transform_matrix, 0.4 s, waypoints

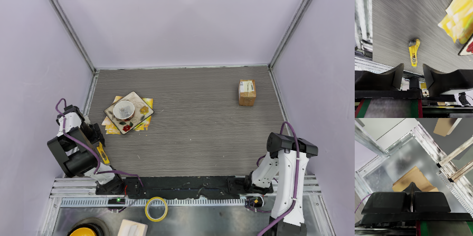R -290 -335 171, -47 -63 -61, -79 61 -3, 0. L 181 422 59, 2 1 -100, 53 -85 0, 58. Camera -178 -1 944, 50 3 -86, -1 -100 -3
right matrix: -0.394 -0.788 -0.473 -0.290 -0.470 0.615 -0.633 -0.335 0.790 -0.027 -0.613 0.171; gripper: 0.000
left matrix: 0.850 0.527 0.015 0.181 0.527 -0.850 0.009 0.422 0.018 0.000 -1.000 0.059; gripper: 0.058

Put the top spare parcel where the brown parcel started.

right matrix: -0.392 -0.784 -0.480 -0.294 -0.483 0.620 -0.618 -0.327 0.783 -0.011 -0.622 0.168
